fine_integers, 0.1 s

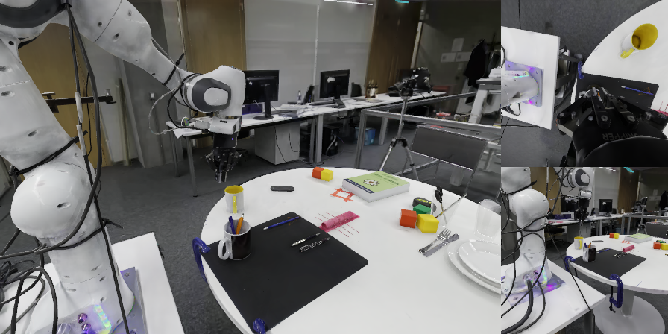R 389 145 243, -16 6 -99, 97 19 -15, 13. Camera 129 -579 578, 42 83 -36, 88 -47 -3
38853,14495,24297,-18970,-22996,859,1322

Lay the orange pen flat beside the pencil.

40021,9115,21257,-19082,-22704,-825,3000
